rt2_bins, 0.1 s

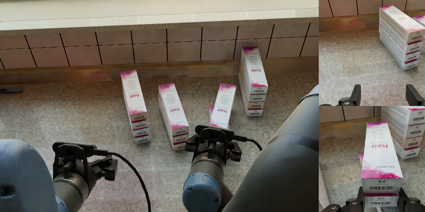R 606 -134 48, 83 -24 -50, -28 -96 0, 45. L 526 173 104, 82 -13 -56, -16 -99 0, 65. Camera 5 -3 897, 65 2 -76, -2 -100 -4

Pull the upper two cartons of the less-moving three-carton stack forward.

0 128 128 131 128 128 129 146 128 128 128 128 128 128 64
